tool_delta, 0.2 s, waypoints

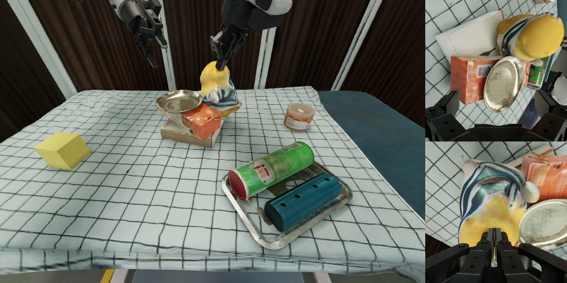R 22 129 492, -29 91 30, -69 1 -72, 1. L -169 128 582, 51 72 -47, 57 -69 -44, 85. Camera 340, -1 64 77, 100 2 0

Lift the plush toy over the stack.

R511533526501505506499 L500500500500500500499
